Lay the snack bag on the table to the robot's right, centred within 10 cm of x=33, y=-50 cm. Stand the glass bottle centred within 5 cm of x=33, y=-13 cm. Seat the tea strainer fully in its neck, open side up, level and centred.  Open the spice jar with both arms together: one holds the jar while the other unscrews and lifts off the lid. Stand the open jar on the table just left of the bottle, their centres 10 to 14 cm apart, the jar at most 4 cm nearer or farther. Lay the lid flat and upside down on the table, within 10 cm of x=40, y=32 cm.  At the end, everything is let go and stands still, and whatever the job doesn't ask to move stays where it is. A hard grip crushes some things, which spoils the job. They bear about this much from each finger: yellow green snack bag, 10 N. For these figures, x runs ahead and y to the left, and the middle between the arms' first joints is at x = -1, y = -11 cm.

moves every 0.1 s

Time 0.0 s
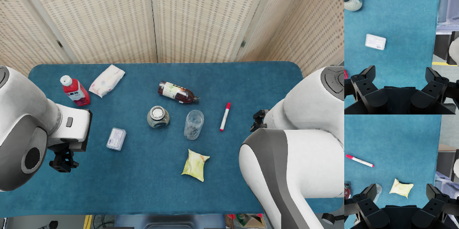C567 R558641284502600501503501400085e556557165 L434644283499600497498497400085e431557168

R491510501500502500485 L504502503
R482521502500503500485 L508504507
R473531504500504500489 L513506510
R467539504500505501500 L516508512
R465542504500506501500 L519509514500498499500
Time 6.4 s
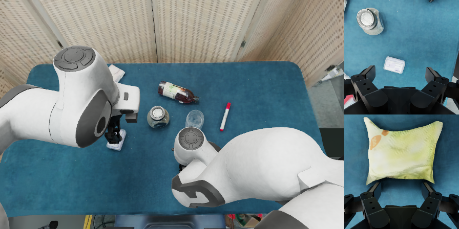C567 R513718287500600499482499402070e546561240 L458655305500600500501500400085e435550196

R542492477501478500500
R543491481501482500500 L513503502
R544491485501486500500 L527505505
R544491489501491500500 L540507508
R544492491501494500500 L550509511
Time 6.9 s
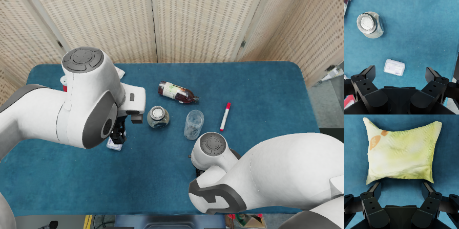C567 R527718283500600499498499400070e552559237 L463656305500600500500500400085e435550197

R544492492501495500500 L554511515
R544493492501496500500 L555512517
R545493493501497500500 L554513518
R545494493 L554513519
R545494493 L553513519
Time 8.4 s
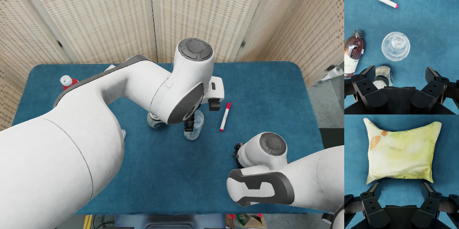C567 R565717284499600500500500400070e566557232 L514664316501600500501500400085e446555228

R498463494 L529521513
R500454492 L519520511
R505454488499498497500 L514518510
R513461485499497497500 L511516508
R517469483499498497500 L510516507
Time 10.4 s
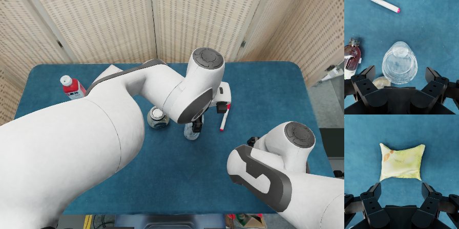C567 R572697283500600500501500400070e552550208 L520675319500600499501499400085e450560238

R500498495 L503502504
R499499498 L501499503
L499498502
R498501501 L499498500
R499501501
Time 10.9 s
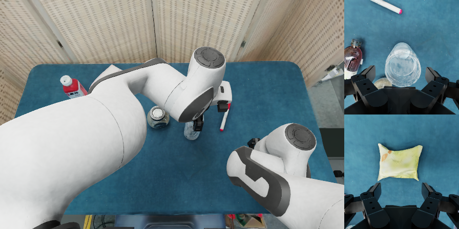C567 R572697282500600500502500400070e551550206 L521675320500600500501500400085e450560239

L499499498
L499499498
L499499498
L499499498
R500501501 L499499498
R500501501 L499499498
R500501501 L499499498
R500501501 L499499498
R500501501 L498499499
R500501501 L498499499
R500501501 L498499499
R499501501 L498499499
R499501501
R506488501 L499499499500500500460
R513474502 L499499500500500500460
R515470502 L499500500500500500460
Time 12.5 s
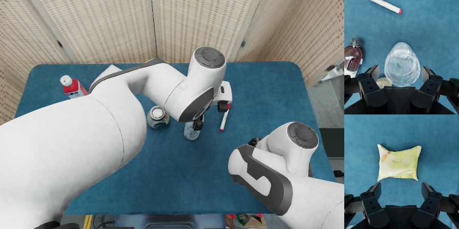C567 R573695282499600498501498400070e550550205 L521675320500600500501500400068e450560239

R513458502 L499500500500500500460
R508451500 L499501500500500500460
R504454498 L500501500500500500460
R501451498 L500501500500500500460
R499449497 L500501500500500500460
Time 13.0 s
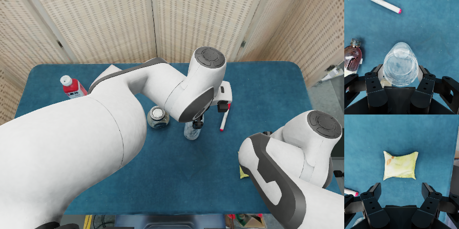C567 R576681283500600498501498400070e544551194 L521675320500600500501500400057e450560239

R498455497
R497467498 L499492499
R497480498 L498483498
R497490497 L493479490
R497494497 L489476484
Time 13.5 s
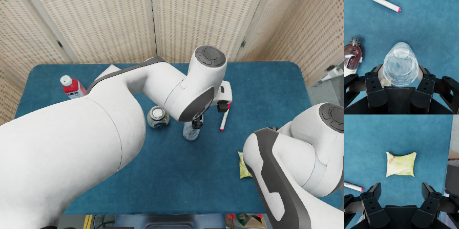C567 R577673283501600499501499400070e540552186 L519673319499600499501499400057e450559237

R497496497 L483479472
R497496498 L477484463
R497496498 L473489457
R498496498 L471491455
R499497498 L471492456501500497490
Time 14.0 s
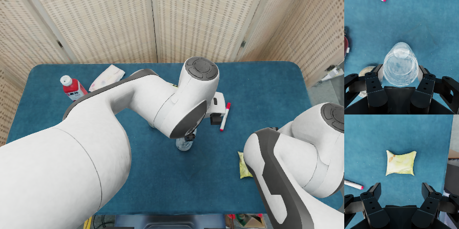C567 R576672283500600499502499400070e540553185 L511670306497600497501497400057e446554225

R500499498 L472492457502500497490
R500501498 L473492458503500496490
R500502498 L475492462503500496490
R500502499 L482492472504500496490
L485493477504500497490
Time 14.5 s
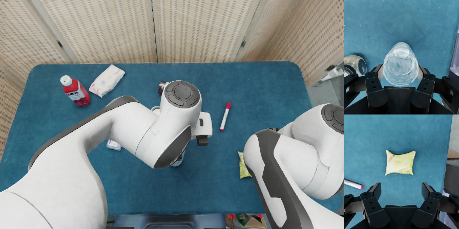C567 R576671282500600499502499400070e539553184 L502670291497600497502497400057e442550209

L489494480504500497490
L492496482503501496490
L497496487503501496490
L500499491502501496490
L503501495502500496490
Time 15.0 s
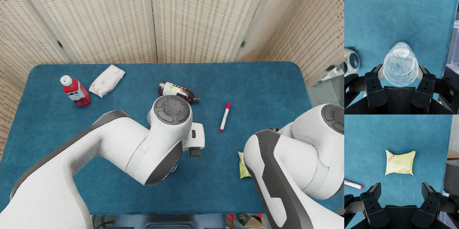C567 R576672282500600499502499400070e539553184 L497671285497600498502498400057e440550202

L506501498502500496490
L508502500502501496490
L509503501502501496490
L510504501502501496490
L510505502502501496490
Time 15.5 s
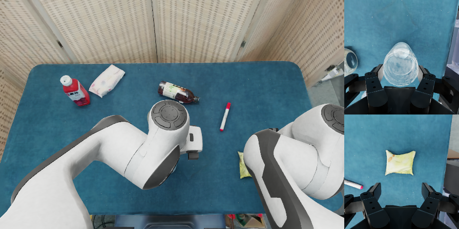C567 R576672282500600499502499400070e539553184 L496674284497600498501498400057e440550202

Re495501502 L510503502502500496490
Re495501501 L511501503501500496490
L511500503501500496490
R503500500 L511500503501500497490
R503500499 L511500503501500497490
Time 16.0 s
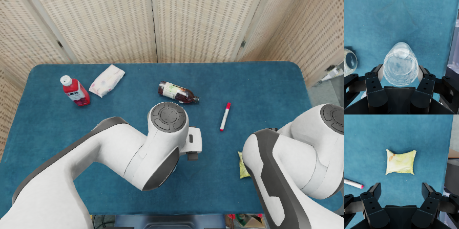C567 R575672282500600500502500400070e539553184 L496674284497600499501499400057e440550202

R503500499 L511500503501500497490
L510500502500500497490
L507500502
L505499502
L503499502
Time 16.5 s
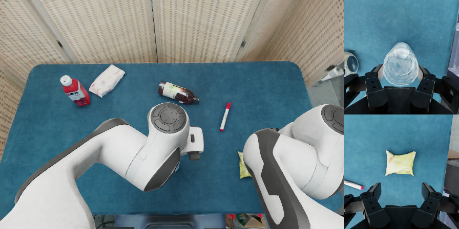C567 R576672282500600499502499400070e538553184 L498675284500600500502500400057e440550202

L502499501
L502499501
hold
hold
hold
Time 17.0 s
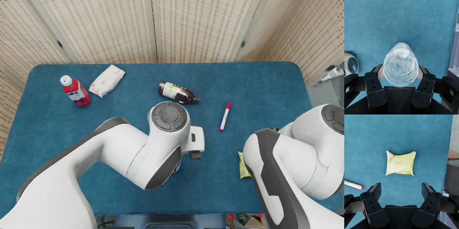C567 R576672282500600500502500400070e538553184 L499675285500600499501499400057e440550203

hold
hold
hold
L497500499500500500528
L496501498500500500528
L496501498500500500528
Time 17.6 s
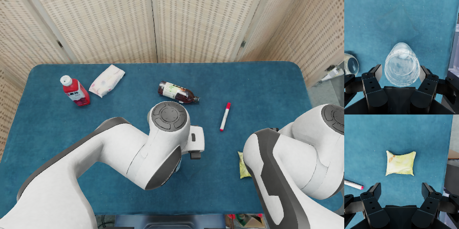C567 R576672282500600500502500400070e538553184 L499675285500600499501499400068e440550203

L496501498500500500521
L496490498500500500512
L496478499
L493474506500495501500
L490474513501491501500
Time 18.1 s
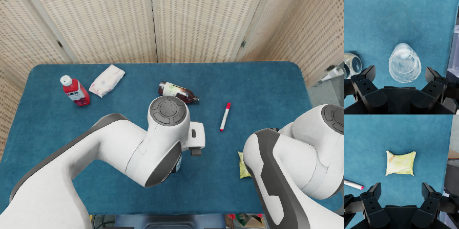C567 R576672282500600500502500400070e538553184 L499670287501600500502500400085e440550202

L487483523500486501500
L483493532500483502500
L481502538499481502460
L481509542499481503460
L482515544498481504460
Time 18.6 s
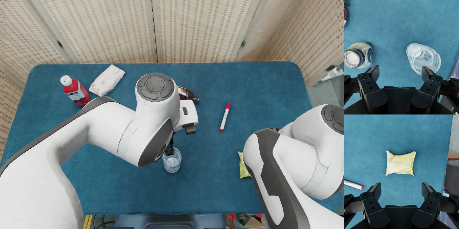C567 R576672282500600500502500400070e538553184 L495665298503600501522500402068e440550206

L484519545498481504460
L486521546499481503467
L487522546499481503476
L488522547500481503485
L488522548500482503495
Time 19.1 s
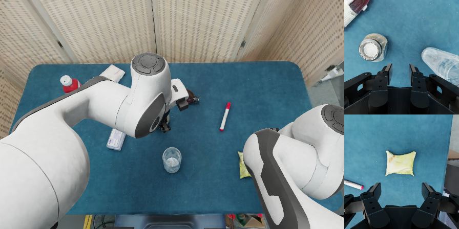C567 R576672282500600500502500400070e538553184 L490670314502600499543499410029e441552220

L488522548501482502500
L488522548501482502500
L491517535501486502500
L492518532501487502500
L494518528501487502500
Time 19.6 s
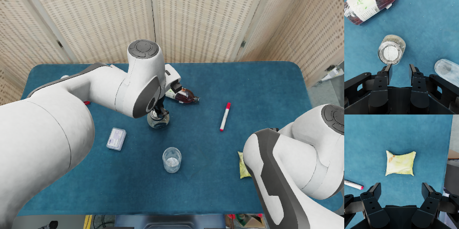C567 R576672282500600500502500400070e538553184 L486676327502600499559498419030e441556233

L494517524501488502500
L494520519501488502500
L495521514501488502500
L496520511501489502500
L497519507501492503500
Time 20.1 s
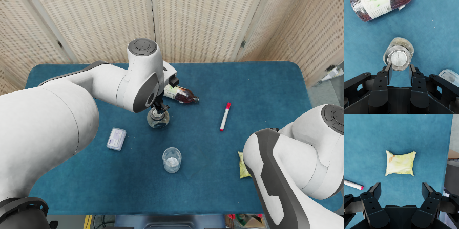C567 R576672282500600500502500400070e538553184 L485681332502600499569498428030e442559239

L497517506502495503500
L498515504502497502500
L498514503502498502500
L498514503
L497513502502499502500
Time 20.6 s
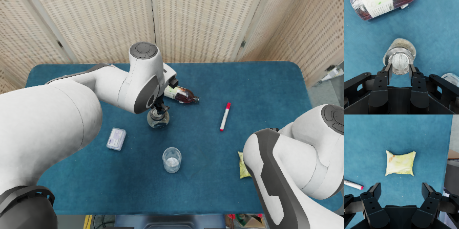C567 R576672282500600499502499400070e538553184 L485685333502600499571498430030e442560242

L497511502502499502500
L497509501502499502500
L497507501502499503500
L497505501502499503500
L498505501502499503500
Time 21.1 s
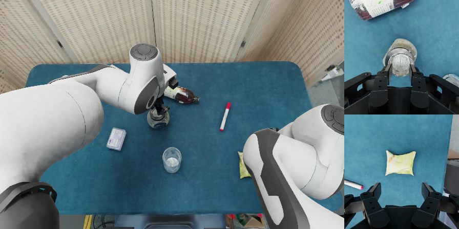C567 R576672282500600499502499400070e538553184 L485686333501600499571498430030e442561243

L498505501
L498505500
L499504499
L499502499
L499501499
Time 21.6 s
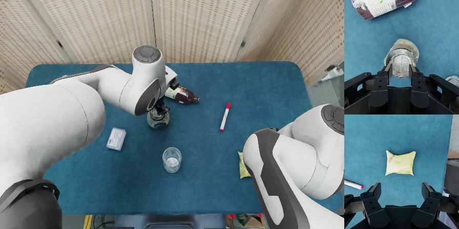C567 R576672282500600499502499400070e538553184 L485687334499600500572501430030e442561243

hold
L499499499
L499499498
hold
hold
hold
L499498499
L499498499
L499498499
L499498499
L499498499
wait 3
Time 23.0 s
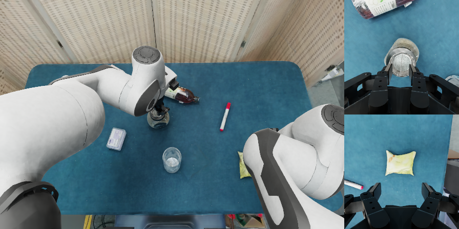C567 R576672282500600499502499400070e538553184 L484687333499600501572501430030e442561243

hold
hold
hold
L500500500499500499470
L500500500499500499470
L500500500499500499473
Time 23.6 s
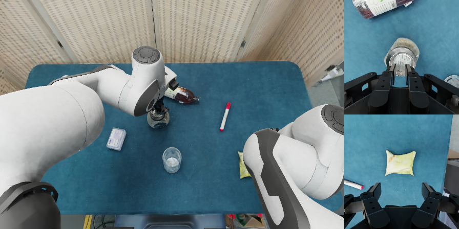C567 R576672282500600499502499400070e538553184 L484687333499600501572501430012e442561243

L500500500499500499483
L501500500499500499492
hold
L501489499
L501477499
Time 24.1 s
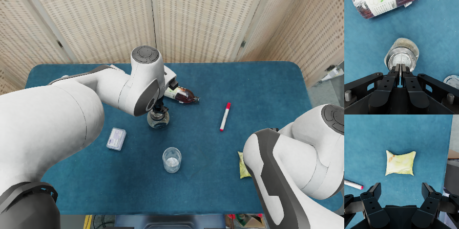C567 R576672282500600499502499400070e538553184 L484687333500600500572500431003e442560242

L502468494500505500497
L503462489500510501497
L506462480499514501497
L508465471499516500497
L508470463499516500497
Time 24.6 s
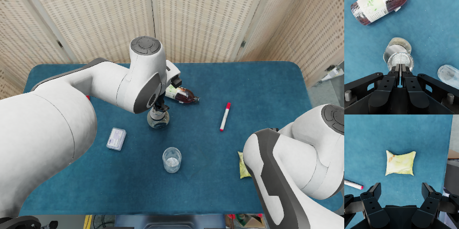C567 R576672282500600499502499400070e538553184 L486675329501600501562500421003e442556234

L507473458499517501497
L506474456499517501497
L506474456500517501497
L507474456500517501497
L507474456500517501497
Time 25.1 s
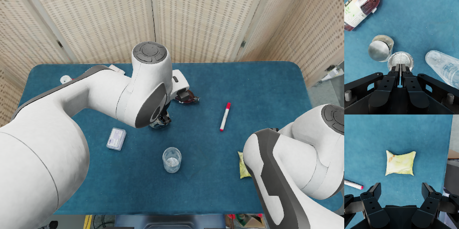C567 R576672282500600499502499400070e538553184 L490666316501600500543500410003e441552220

L508477455500517501497
L509479454500518501497
L509484453500518501497
L509488452500518501497
L509493453500517501497
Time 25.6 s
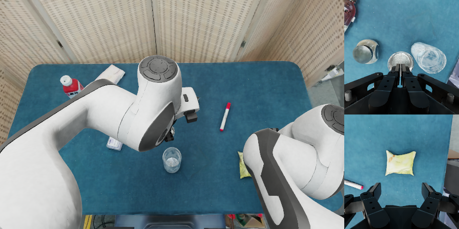C567 R576672282500600499502499400070e538553184 L495660301500600500522500402003e440550206

L508496457500515500497
L505498464500512500497
L504500470500510500497
L503500475500509501497
L504501479500508500497
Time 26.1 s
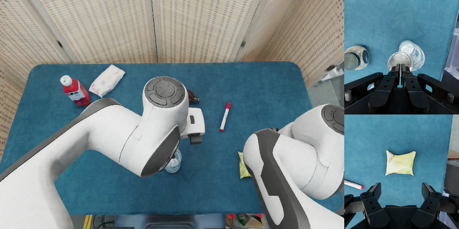C567 R576672282500600499502499400070e538553184 L497660290500600500508500400003e438550198

L504501482500507500497
L504500484500506500497
L504499488501504500497
L504501491
L504504493
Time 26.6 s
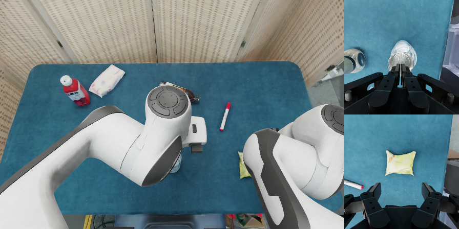C567 R576672282500600499502499400070e538553184 L498661286500600499502499400003e437550195

L503507494
L504506496
L504504497
L505501498
L506500499
